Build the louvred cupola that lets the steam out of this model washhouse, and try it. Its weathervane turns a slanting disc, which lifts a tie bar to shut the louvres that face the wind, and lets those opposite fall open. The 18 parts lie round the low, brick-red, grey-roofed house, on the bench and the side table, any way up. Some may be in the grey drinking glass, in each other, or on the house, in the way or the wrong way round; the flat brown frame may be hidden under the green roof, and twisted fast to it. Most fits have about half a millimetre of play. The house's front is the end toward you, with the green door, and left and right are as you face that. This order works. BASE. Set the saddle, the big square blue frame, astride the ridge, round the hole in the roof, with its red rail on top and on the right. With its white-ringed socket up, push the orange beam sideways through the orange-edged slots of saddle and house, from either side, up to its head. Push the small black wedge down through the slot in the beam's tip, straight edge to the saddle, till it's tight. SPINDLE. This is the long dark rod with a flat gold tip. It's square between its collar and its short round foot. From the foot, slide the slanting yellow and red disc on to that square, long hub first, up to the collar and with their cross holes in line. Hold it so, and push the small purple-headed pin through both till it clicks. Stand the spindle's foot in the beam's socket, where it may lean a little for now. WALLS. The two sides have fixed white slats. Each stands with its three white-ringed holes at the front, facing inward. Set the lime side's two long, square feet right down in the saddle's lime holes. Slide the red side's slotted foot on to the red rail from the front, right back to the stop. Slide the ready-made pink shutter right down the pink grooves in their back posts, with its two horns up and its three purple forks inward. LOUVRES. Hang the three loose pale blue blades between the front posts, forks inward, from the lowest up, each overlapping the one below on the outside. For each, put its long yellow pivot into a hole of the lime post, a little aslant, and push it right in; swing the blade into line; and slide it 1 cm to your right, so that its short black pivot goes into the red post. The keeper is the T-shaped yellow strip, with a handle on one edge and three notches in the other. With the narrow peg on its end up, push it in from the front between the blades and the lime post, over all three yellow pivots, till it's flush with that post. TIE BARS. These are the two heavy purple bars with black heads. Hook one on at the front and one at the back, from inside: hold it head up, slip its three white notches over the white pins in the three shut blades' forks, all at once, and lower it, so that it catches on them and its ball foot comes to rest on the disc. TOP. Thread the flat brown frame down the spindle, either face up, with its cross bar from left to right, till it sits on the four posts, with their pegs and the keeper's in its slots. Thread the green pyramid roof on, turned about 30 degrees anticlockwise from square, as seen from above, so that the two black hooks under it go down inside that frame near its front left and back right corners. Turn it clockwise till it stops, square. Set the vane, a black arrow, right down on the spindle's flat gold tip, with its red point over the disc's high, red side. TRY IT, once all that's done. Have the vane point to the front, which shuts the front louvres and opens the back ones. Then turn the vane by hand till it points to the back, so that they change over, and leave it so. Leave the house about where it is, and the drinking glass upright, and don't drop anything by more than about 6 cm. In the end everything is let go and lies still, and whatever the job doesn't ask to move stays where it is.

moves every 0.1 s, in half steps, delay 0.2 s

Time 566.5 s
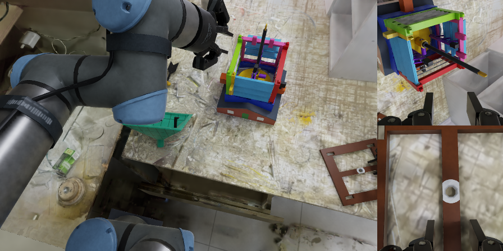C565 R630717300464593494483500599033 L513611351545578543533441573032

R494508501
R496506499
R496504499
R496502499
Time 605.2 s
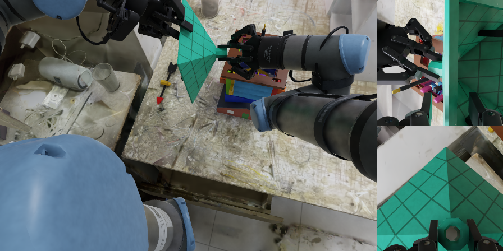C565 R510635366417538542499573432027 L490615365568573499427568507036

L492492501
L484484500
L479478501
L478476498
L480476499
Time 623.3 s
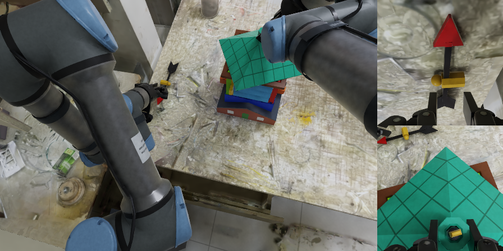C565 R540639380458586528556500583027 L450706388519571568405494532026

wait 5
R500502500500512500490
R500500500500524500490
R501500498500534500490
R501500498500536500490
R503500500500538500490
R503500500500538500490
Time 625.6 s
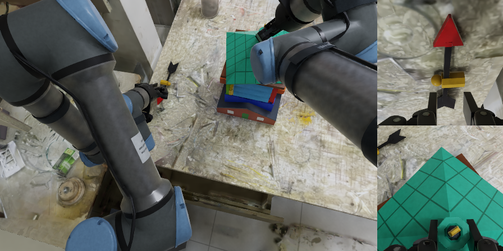C565 R540639380468586540578500562027 L450706388519571568405494532026

hold
hold
R500500500500508500490
R500498500500514500490
R500498500500520500490
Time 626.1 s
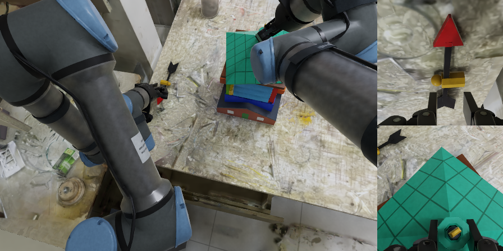C565 R541639380469586540579500561027 L450706388519571568405494532026

R500498500500520500490
R500498500500520500490
R499498502500518500490
R499498502500514500490
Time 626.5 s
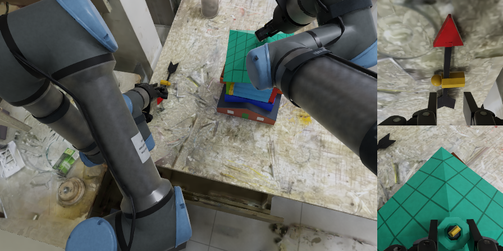C565 R541639380474586543586500550027 L450706388519571568405494532026

R499498502500512500490
R498498499500508500490
R498498499502508501490
R500498500502506501490
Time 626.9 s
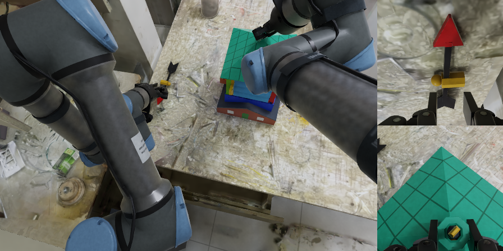C565 R541639380478587545590500543027 L450706388519571568405494532026

R499498502500506500490
R497500500500504500490
R497500500500504500490
R500498500500504500490
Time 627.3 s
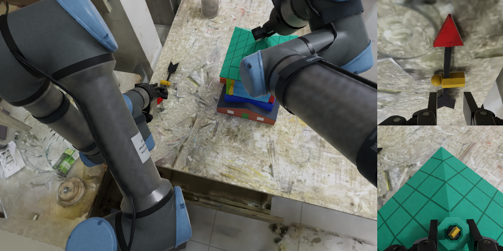C565 R541639380480586546592500540027 L450706388519571568405494532026

R500498500500504500490
hold
R500500500500500500490
hold
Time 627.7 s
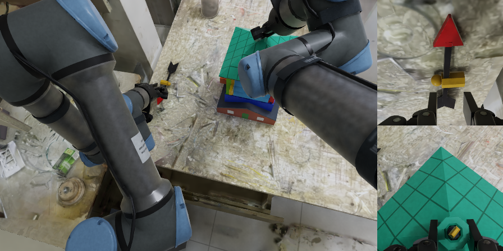C565 R541639380481586546592500538027 L450706388519571568405494532026

hold
hold
hold
R500500500500500500519
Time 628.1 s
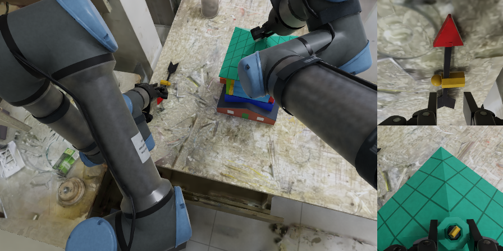C565 R541639380480586546592500538027 L450706388519571568405494532026

R500500500500500500519
R500500500500500500519
R500500500500500500513
hold
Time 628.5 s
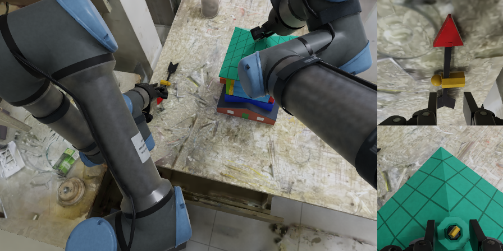C565 R541639380480586546592500538046 L450706388519571568405494532026

hold
L502508501500500497500
L502516504
L501522506498500496500
L499522507
L501522506498502496500
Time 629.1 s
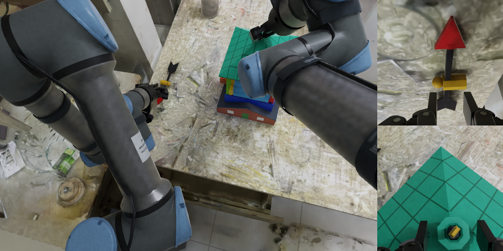C565 R541639380480586546592500538046 L450708388520570568405495532026

L502520504
L502518504498500496500
L500514503
L502512504
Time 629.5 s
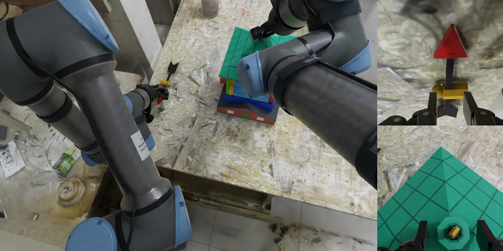C565 R541639380480586546592500538046 L451711389522571567406497533026

L503512502
L502514504
L502512504
L502510504500500497500
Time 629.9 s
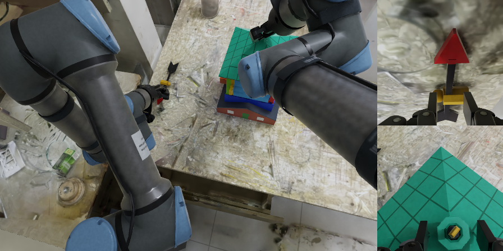C565 R541639380480586546592500538046 L451713390522571567405498533026

L502510504
L502510504
L500510503
L502508501
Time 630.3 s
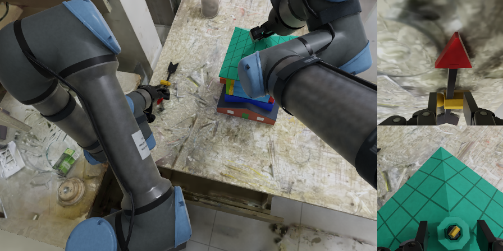C565 R541639380480586546592500538046 L451714391523571567405499533026

L502506501
L500506503
L500508503
L502508501
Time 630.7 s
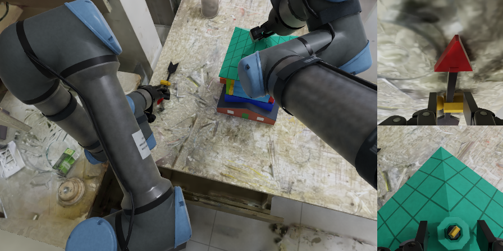C565 R541639380480586546592500538046 L451715392523570567405499533026

L502508501
L502506501
L502508501
L502508501498502499500
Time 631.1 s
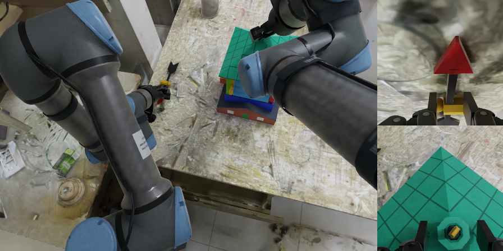C565 R541639380480586546592500538046 L451716392523570567405499533026

L500508503
L502506501
hold
L501502498500500500489
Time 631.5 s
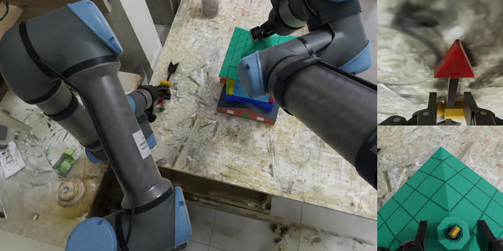C565 R541639380480586546592500538046 L452717393524571567406500533026

L500504500500500500489
L500502500500500500474
L500502500498498499483
L501500498498498499485
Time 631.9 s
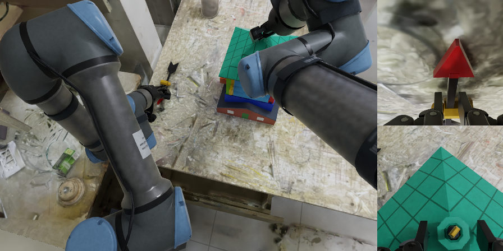C565 R541639380480586546592500538046 L452717393524571567406500533015

L500500500500500500493
L500500500500500500493
L500500500500500500493
hold
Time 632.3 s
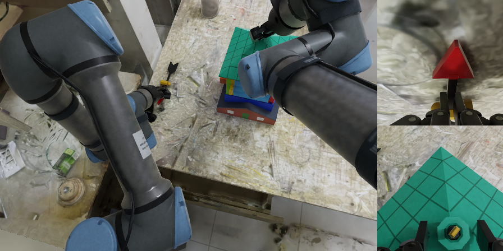C565 R541639380480586546592500538046 L452717393523571567406500533006

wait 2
R501494498 L504492498
R502488494 L511482496
R503484492 L518472497
R502484494 L518470497
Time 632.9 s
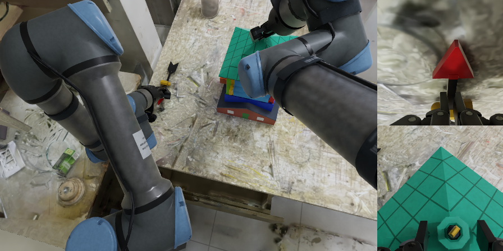C565 R541638379480587546592500538046 L452716392523571566406500533006

R502488494 L517472498
R503482492 L518468497
R505476491 L524462496
R503478492 L524462496498500496493
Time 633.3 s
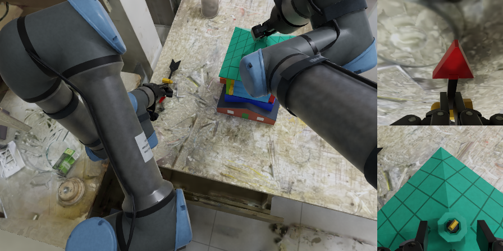C565 R542636378480587546592500538046 L456711392523571566406500533006

R502484494 L521466496498500493493
R501488496 L520470498497500490493
R501488496 L521470496499500492493
R501490496 L521472496498500493493
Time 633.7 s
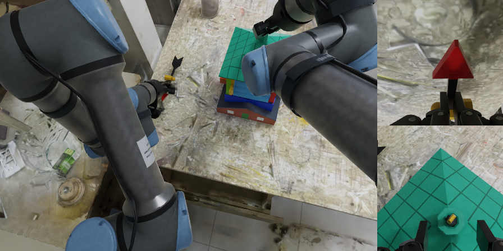C565 R542632377481586546592500538046 L459705391526571566406504533006

R501492498 L515478497499500494493
R501494498 L517478498498500493493
R501494498 L518476497497500490493
R500492497 L521470496496500489493
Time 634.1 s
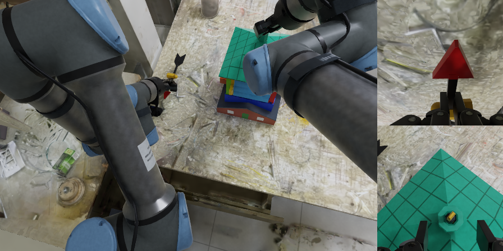C565 R542631376481587546592500538046 L463701390528571565406508532006

R501492496 L521472496496502489493
R500492497 L520472498496502489493
R501492498 L521472496497500490493
R501492498 L521470496497500490493
